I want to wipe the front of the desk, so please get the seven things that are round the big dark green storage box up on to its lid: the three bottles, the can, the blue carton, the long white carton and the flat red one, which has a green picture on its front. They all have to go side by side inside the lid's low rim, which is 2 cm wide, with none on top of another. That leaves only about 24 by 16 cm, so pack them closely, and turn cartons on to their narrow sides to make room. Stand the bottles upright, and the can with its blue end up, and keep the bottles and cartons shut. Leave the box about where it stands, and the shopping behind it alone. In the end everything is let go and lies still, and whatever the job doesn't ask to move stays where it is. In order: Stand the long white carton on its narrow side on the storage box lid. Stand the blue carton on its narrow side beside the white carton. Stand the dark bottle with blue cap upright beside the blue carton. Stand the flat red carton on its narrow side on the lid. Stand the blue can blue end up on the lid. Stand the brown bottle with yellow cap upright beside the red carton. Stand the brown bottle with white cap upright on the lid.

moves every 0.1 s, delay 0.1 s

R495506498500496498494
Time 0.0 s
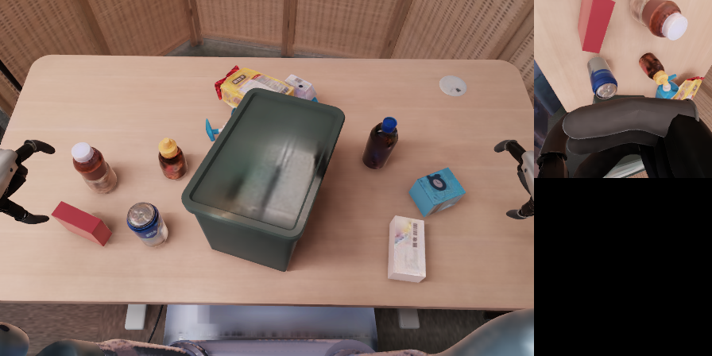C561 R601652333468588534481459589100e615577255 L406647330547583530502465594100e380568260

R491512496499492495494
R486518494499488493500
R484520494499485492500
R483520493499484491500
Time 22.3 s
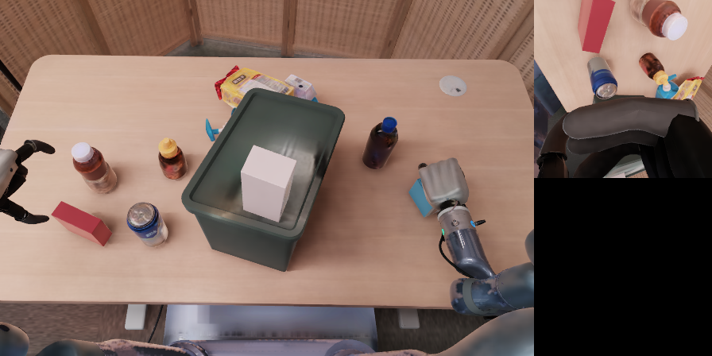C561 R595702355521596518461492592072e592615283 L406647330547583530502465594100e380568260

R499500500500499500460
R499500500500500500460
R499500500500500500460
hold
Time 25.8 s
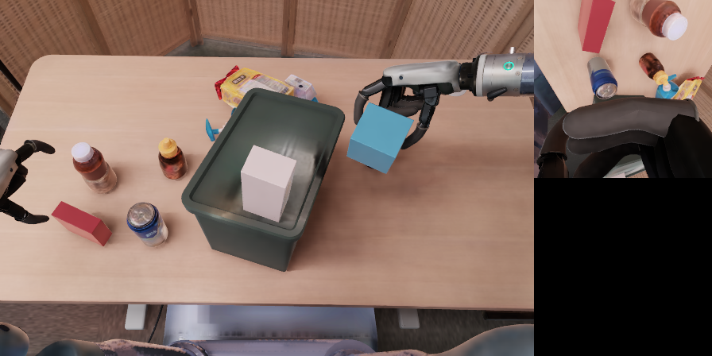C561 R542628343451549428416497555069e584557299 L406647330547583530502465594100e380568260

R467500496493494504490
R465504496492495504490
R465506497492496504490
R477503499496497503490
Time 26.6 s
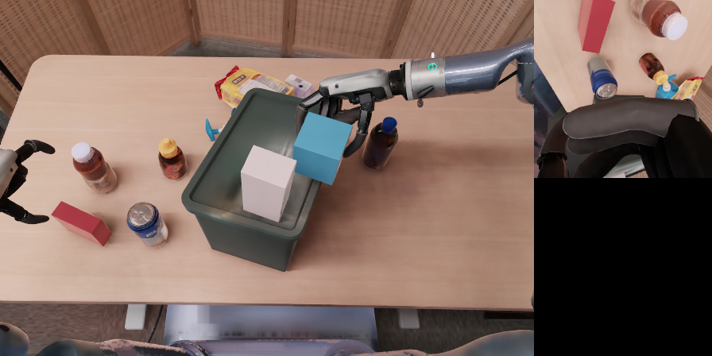C561 R520631340456531416411498546069e575565307 L406647330547583530502465594100e380568260

R487502500
R489501500
R490500500499499501490
R491500500
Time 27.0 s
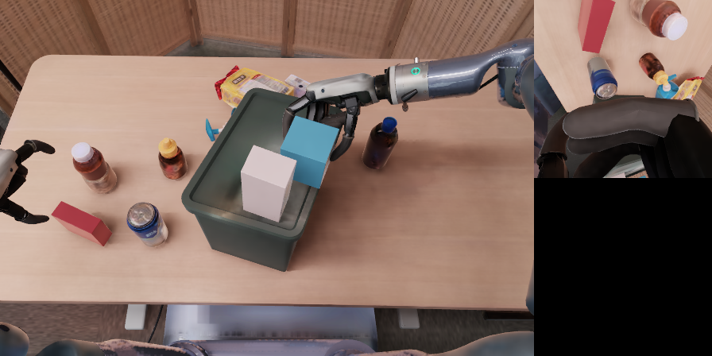C561 R516633340456528415411499545069e573567308 L406647330547583530502465594100e380568260

R493500500499500502490
R493500500
R493500501
R494499501
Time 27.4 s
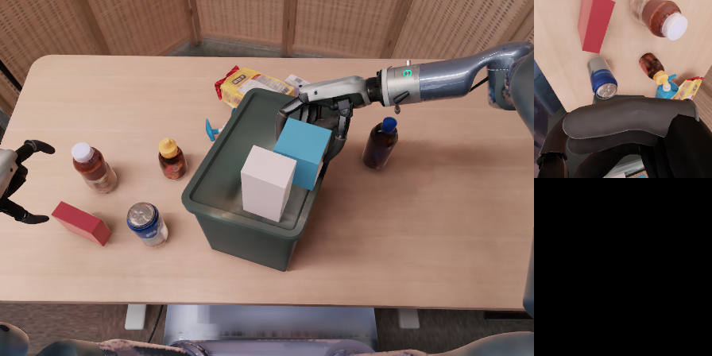C561 R513634339456526414411498545069e572568309 L406647330547583530502465594100e380568260

R496498501
R498498501
R499498501
R499498501
R498498501
R499498501
hold
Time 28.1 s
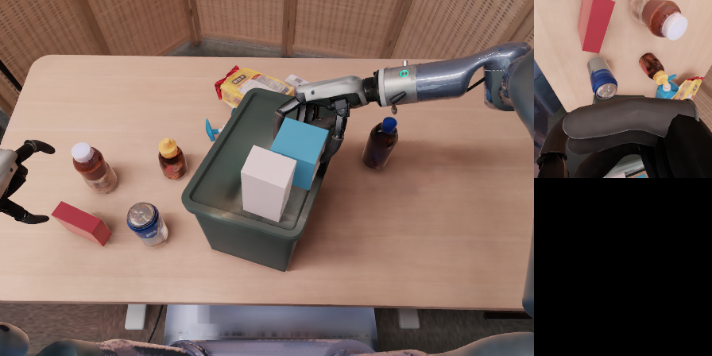C561 R512634339456526414411498545069e571568309 L406647330547583530502465594100e380568260

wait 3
R498501500
R496504499
R495505499
R495505499
R495505499
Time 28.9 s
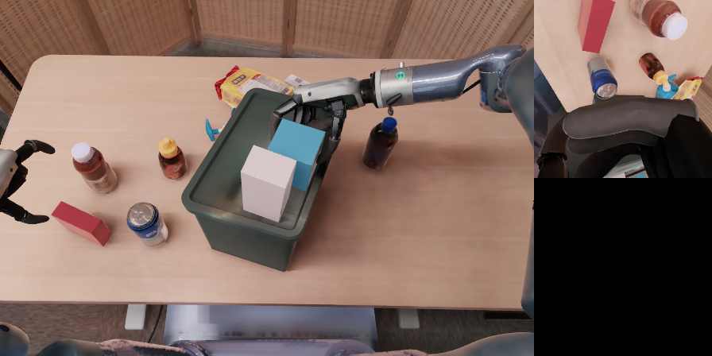C561 R511635339456526414411498545069e571569309 L406647330547583530502465594100e380568260

R495505498
R496504498
R497505499
R498507499
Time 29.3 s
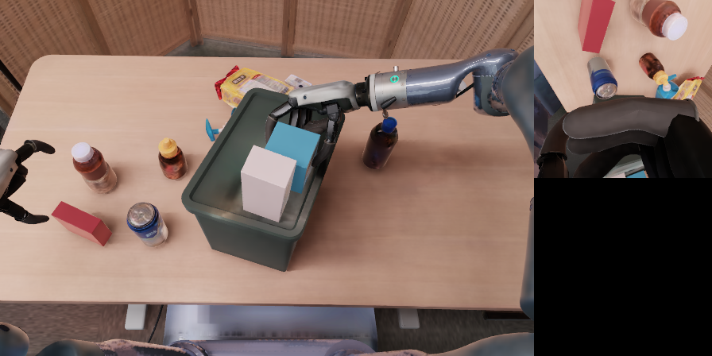C561 R509636339456526414411497545069e570569310 L406647330547583530502465594100e380568260

R499506500
R501505501
R501505500
R501506499
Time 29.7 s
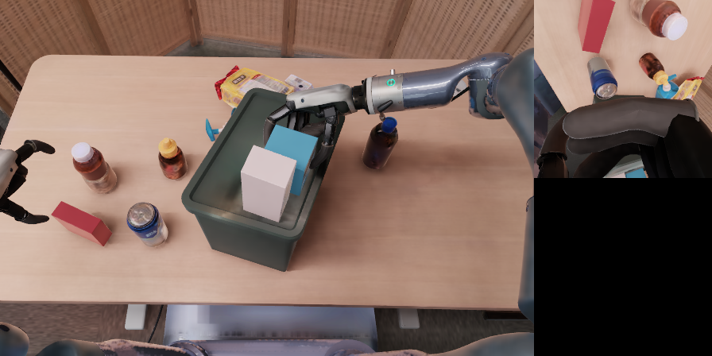C561 R509638339456526414411497545069e570571310 L406647330547583530502465594100e380568260

R500506500
R501504501
R501503500
R502503500
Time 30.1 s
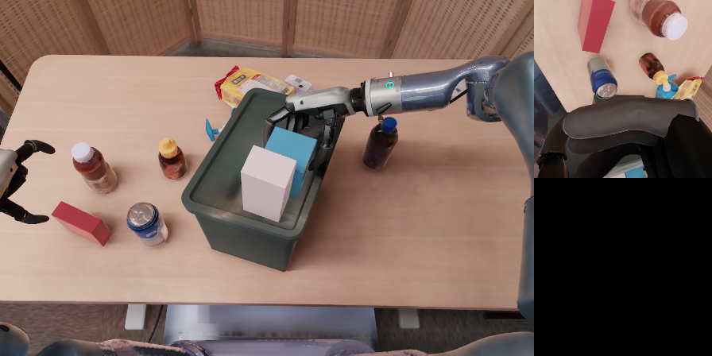C561 R508639339456526414411497545069e570572310 L406647330547583530502465594100e380568260

R502503500
R502503500
R502503500
R501502500
R500500500
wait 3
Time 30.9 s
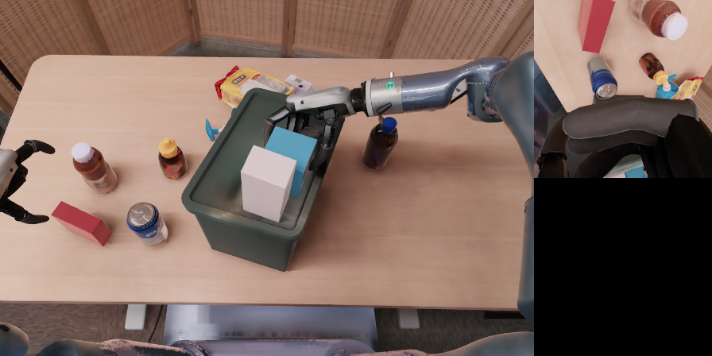C561 R508639339455526414411497545069e570572310 L406647330547583530502465594100e380568260

hold
R500500500500500500520
R500500500500500501520
R500500500500500501515
R500500499500500501505
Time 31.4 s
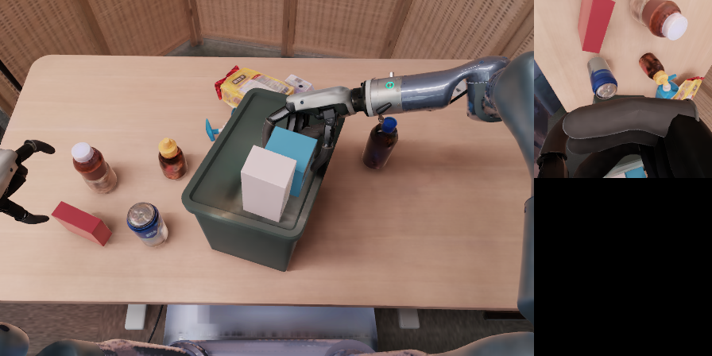C561 R508639339455526414411497545076e570572310 L406647330547583530502465594100e380568260

hold
hold
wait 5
R500491500
R500482500
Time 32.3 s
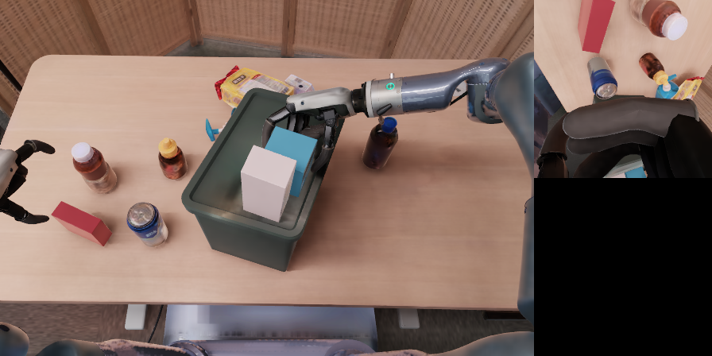C561 R508639339455526414411497546077e570571310 L406647330547583530502465594100e380568260

R499474501
R500471500
R501472499500499499478
R500473499500499499478
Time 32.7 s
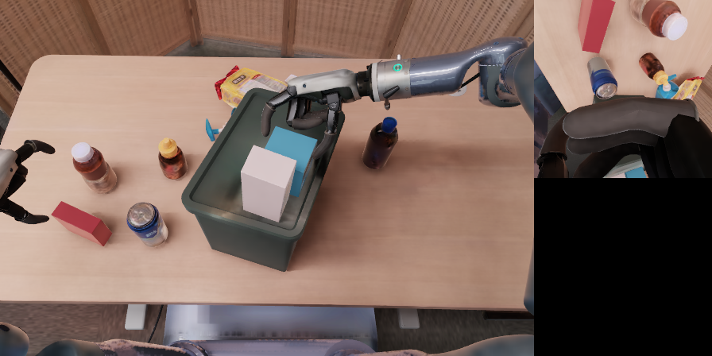C561 R508628339455525414411496546074e570564309 L406647330547583530502465594100e380568260

R500485499500499499491
R501495500
R502500500
R502500501501500499500
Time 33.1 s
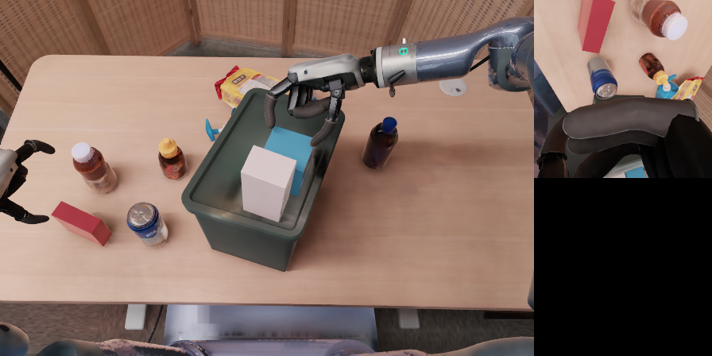C561 R508622339455526414411496545060e570559307 L406647330547583530502465594100e380568260

R512500510504502498500
R521499519506504497500
R526502524508505496500
R526504523510506495500
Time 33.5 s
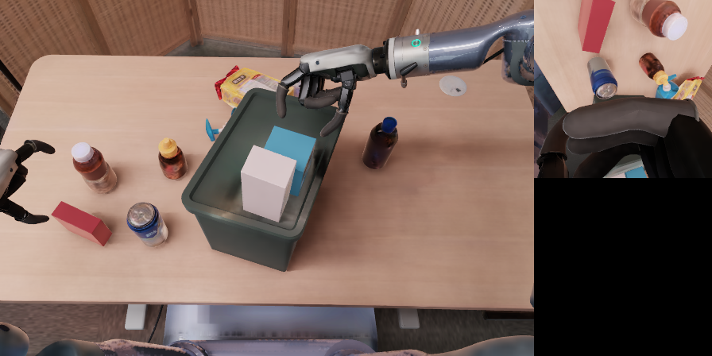C561 R514622345453532418412495548060e572559307 L406647330547583530502465594100e380568260

R525504522510506495500
R525506523510507496500
R526509524511508495500
R520507518507507496500
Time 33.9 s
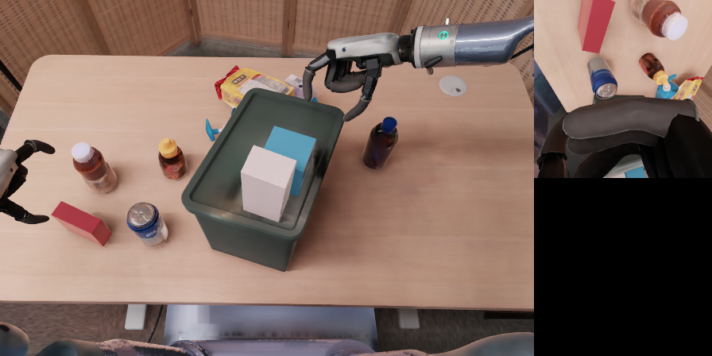C561 R524624354450548428416493554060e576559305 L406647330547583530502465594100e380568260

R519508517508507496500
R522513519511509494500
R516509514507508496500
R515510513506508496500
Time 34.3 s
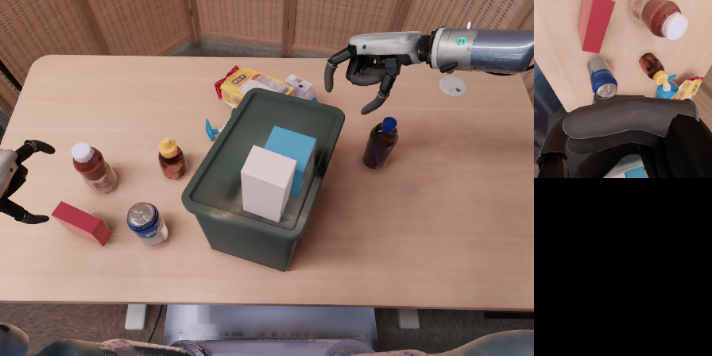C561 R532629361447561441422491562060e579557302 L406647330547583530502465594100e380568260

R520516517510509494500
R517513512506508496500
R515513511504508496500
R518519514507509493500
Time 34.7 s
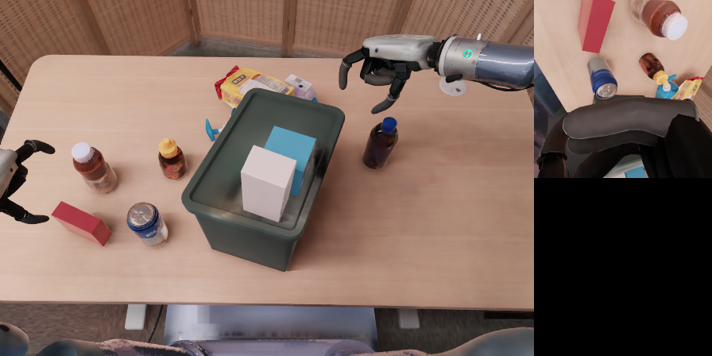C561 R539634366446570454428490568060e582556301 L406647330547583530502465594100e380568260

R516516511505508494500
R515517510504508494500
R518521513505510492500
R517521509503509494500
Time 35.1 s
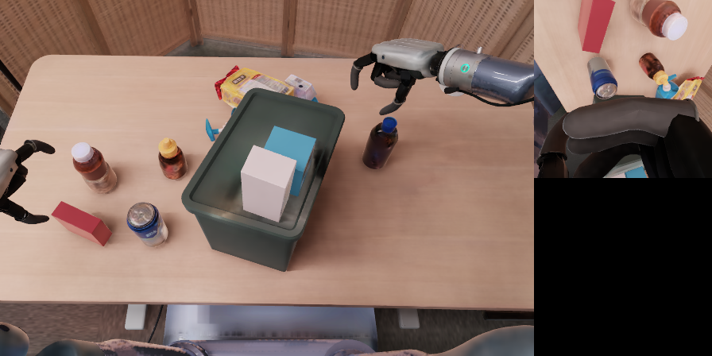C561 R546642371450580467435490575060e584557300 L406647330547583530502465594100e380568260

R516521509502508494500
R518525511503509492500
R517523509502509493500
R516522508501508494500
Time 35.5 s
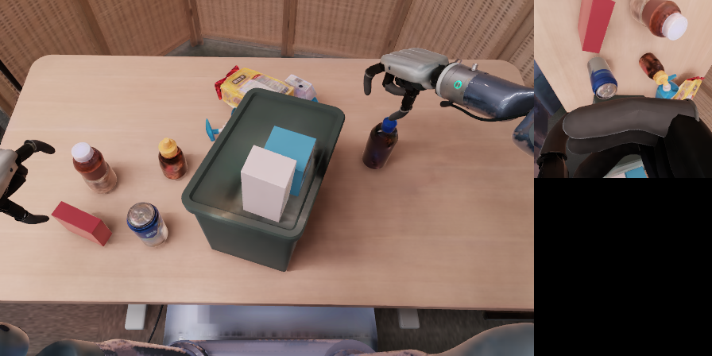C561 R554651376457587477443493582060e586560300 L406647330547583530502465594100e380568260

R515520508502507493500
R513519506501506494500
R509514505500505496500
R509511505500505495500
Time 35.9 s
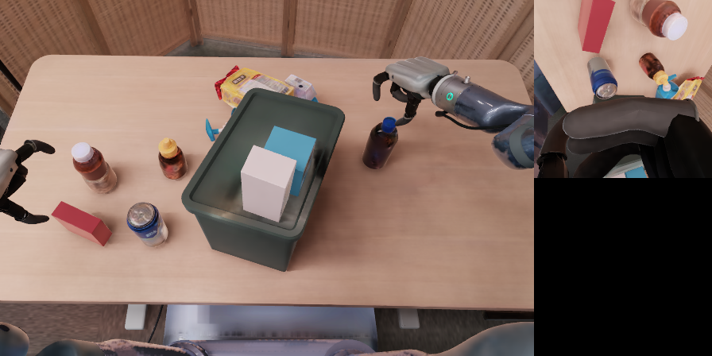C561 R560659379464592483449497586060e585564301 L406647330547583530502465594100e380568260

R507508505501504495500
R504507503500503497500
R504507502500502498500
R504505503501502497500
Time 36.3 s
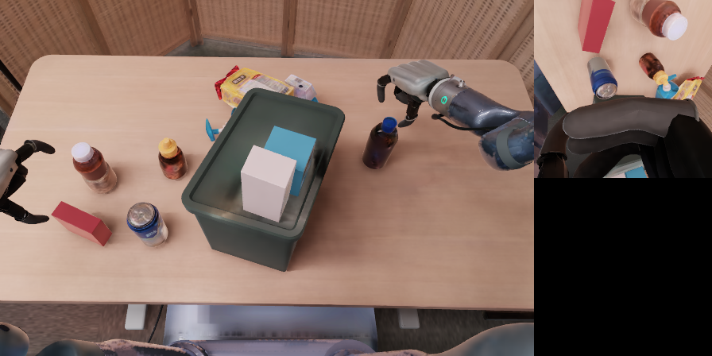C561 R563663380469594485454499589060e584566303 L406647330547583530502465594100e380568260

R504505503501502497500
R503505502500502497500
R504505502500502497500
R501502501
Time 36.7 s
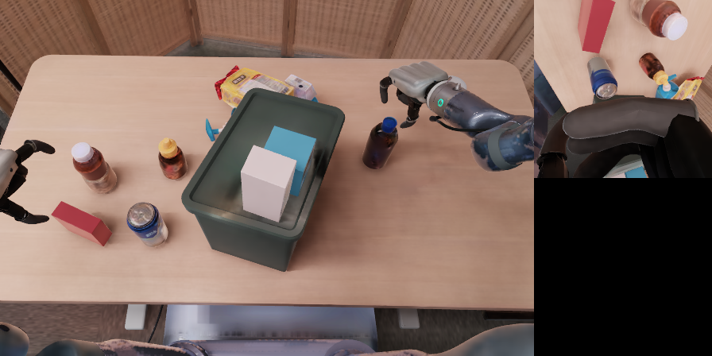C561 R565665382473596487456500590060e582567304 L406647330547583530502465594100e380568260

hold
hold
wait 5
R500509501
R499516501
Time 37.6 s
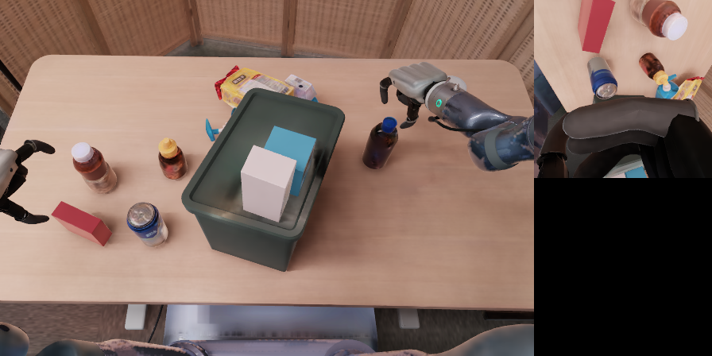C561 R565666382474596488457500590060e582568305 L406647330547583530502465594100e380568260

R500517499
R500512500
R501510500
R500510499
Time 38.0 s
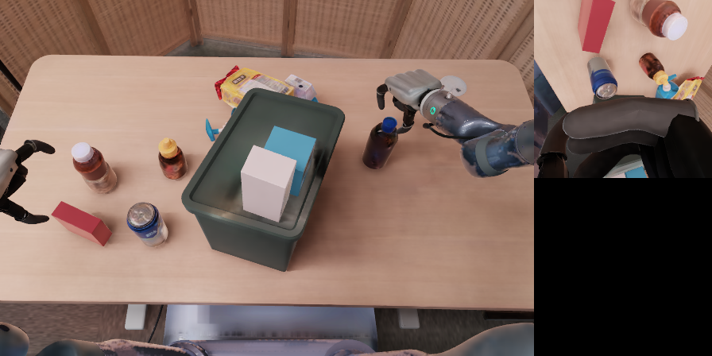C561 R564671382474596487457500590060e581573306 L406647330547583530502465594100e380568260

R500506500
R500505500
R501506500
R500507499
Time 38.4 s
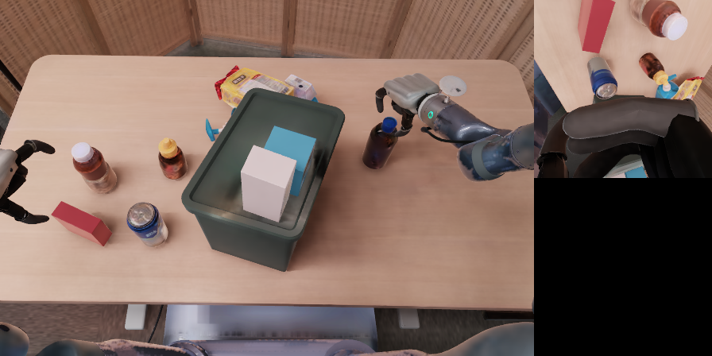C561 R565674382474596488457500590060e581575306 L406647330547583530502465594100e380568260

R499507500
R500505500
R500502500500500500460
R500500500500500500460
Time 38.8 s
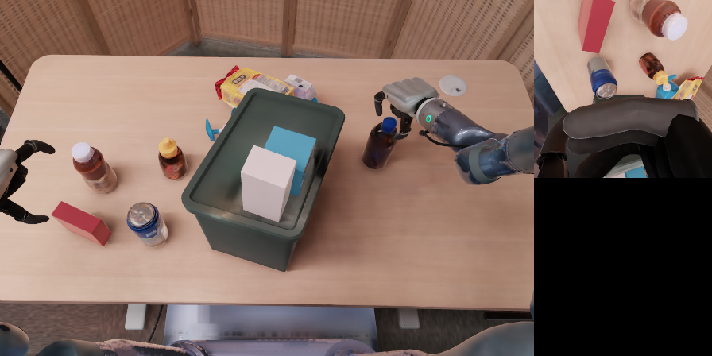C561 R565676382474596487457500590046e581577306 L406647330547583530502465594100e380568260

R500500500500500500470
R500500501500500500477
R500500501500500500477
R500500500500500500477
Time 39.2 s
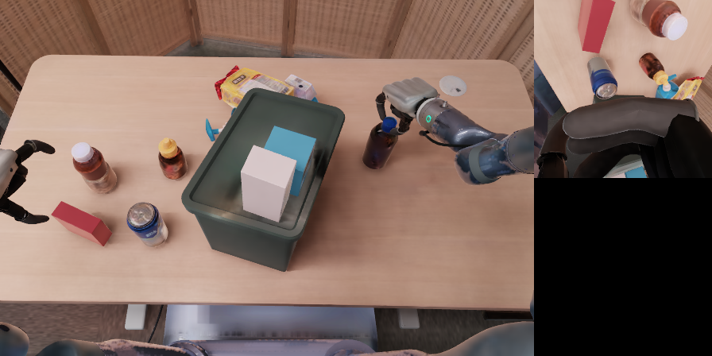C561 R565676382474596487457500590028e581577306 L406647330547583530502465594100e380568260

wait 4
R500491500
R500482500
R499472502
R498467501
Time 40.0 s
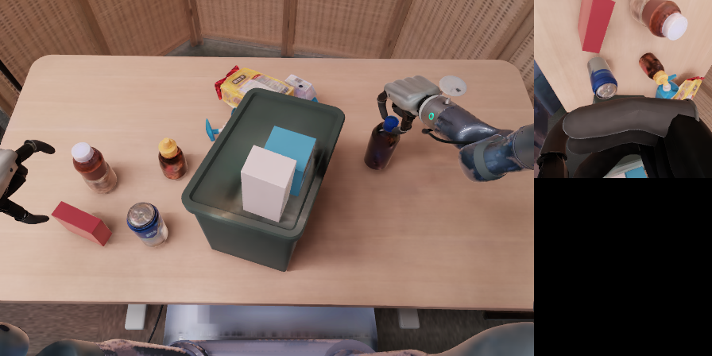C561 R565672381474596486457502590028e582572305 L406647330547583530502465594100e380568260

R496457495501501500490
R496447492502501499490
R495442491502502499490
R496443490
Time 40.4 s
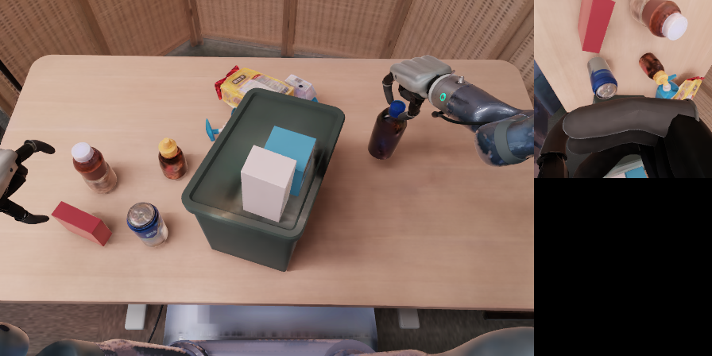C561 R563655377475596487457501590028e581556300 L406647330547583530502465594100e380568260

R493443489502501500490
R493443489
R490444488502501499490
R488444488
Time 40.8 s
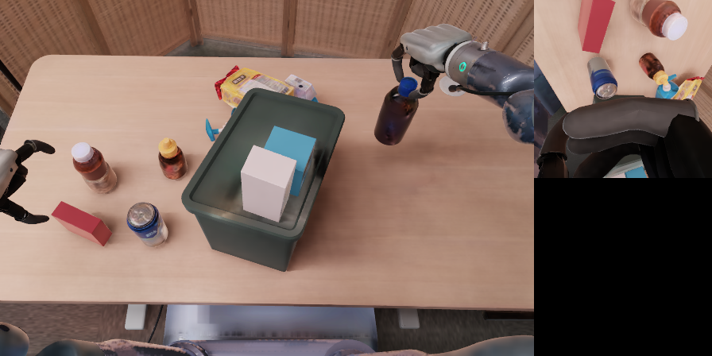C561 R560632372476596488458501591028e579538289 L406647330547583530502465594100e380568260

R483446487501499499490
R481447486
R472454485501497500490
R465459485501495501490
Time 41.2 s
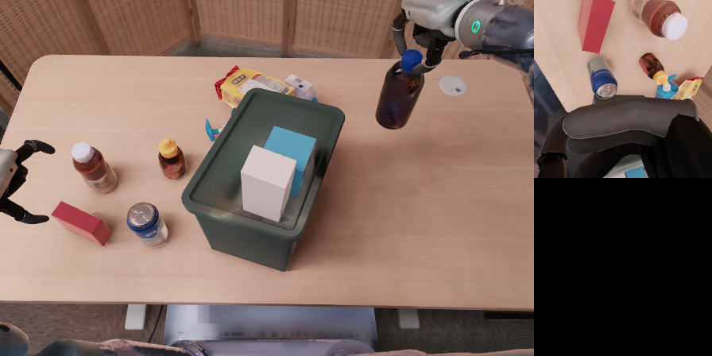C561 R553611366479597489457501590028e575525274 L406647330547583530502465594100e380568260

R463474486500494501490
R465486489500494501490
R467493489499494501490
R467498491500494501490
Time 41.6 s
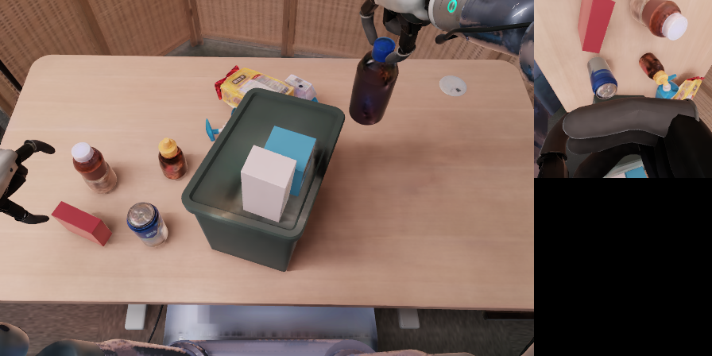C561 R538602360479597486449501586028e571521267 L406647330547583530502465594100e380568260

R467504493500494501490
R470506493499494501490
R477502496500496502490
R481502497501496502490
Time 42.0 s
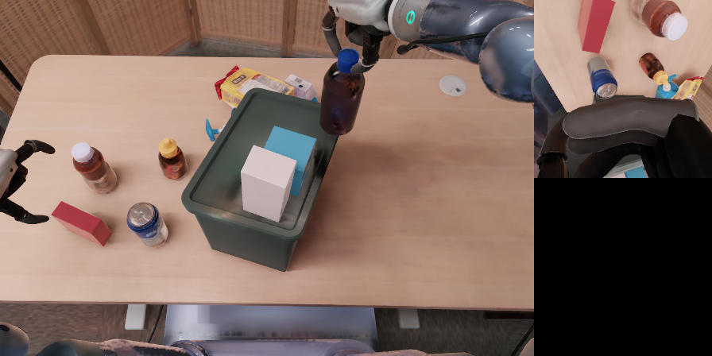C561 R526604356479596483442502582028e567520269 L406647330547583530502465594100e380568260

R483503498501497501490
R486503499500497501490
R489501499
R492500500501498501490
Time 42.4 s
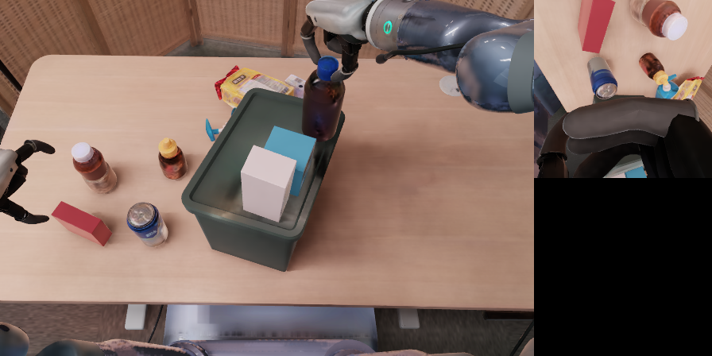C561 R519606355479596482438501579028e565521271 L406647330547583530502465594100e380568260

R492500500
R492500500501498500490
R493500500
R493499501500498501490
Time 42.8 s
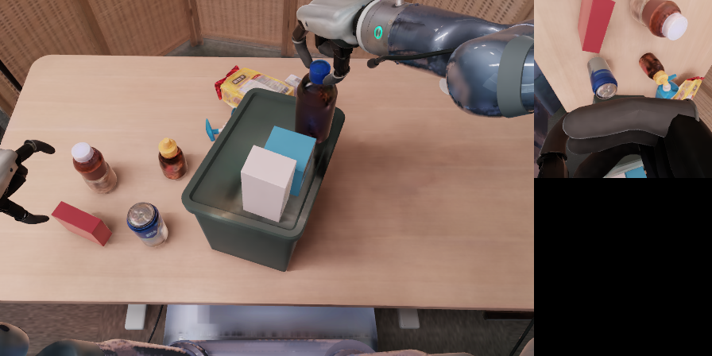C561 R517607354479596481436501577028e565521272 L406647330547583530502465594100e380568260

R494498501
R497498501
R498498501
R499498501
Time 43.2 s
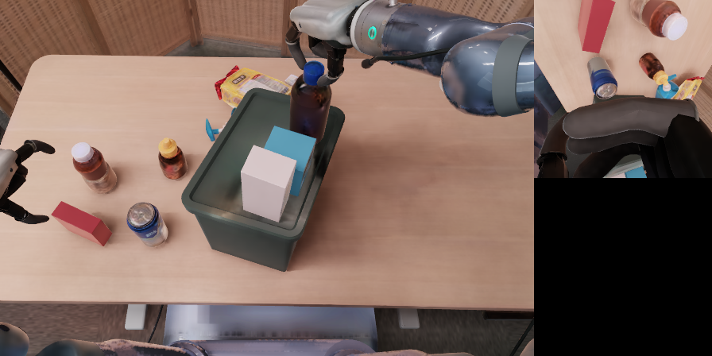C561 R515607354479596480435501576028e564521273 L406647330547583530502465594100e380568260

R500498502
R500498502
R500498502
R500498502
R500498502
hold
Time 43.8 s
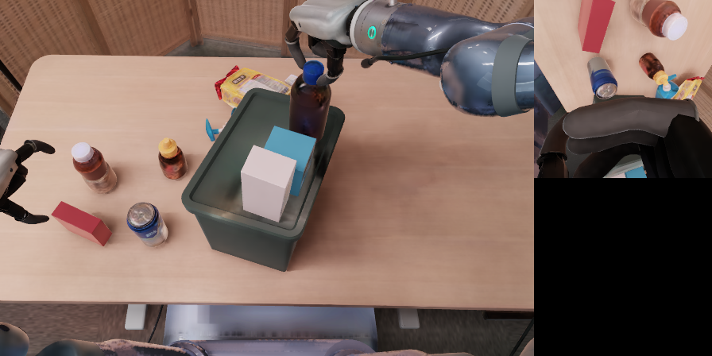C561 R515607354479596481435501576028e564521273 L406647330547583530502465594100e380568260

hold
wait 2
R497502499501499500490
R495503498
R495504497
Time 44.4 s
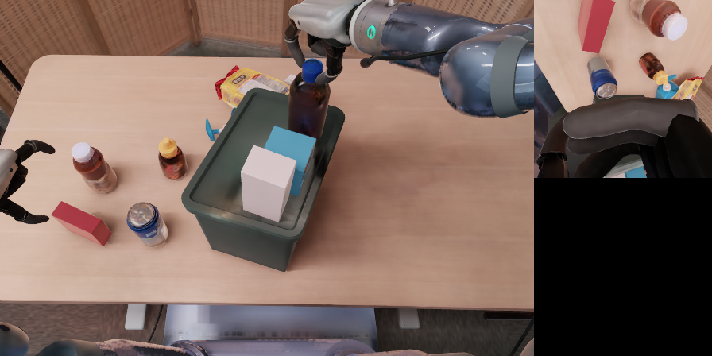C561 R514607354478596481435500576028e564521273 L406647330547583530502465594100e380568260

R495504497
R495505497
R495505497
R497504498
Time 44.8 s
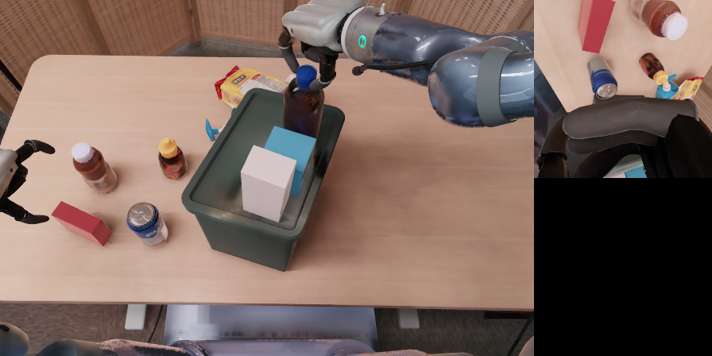C561 R512609353478596481435500576028e562521274 L406647330547583530502465594100e380568260

R498505499
R499506499
R500505499
R501505500
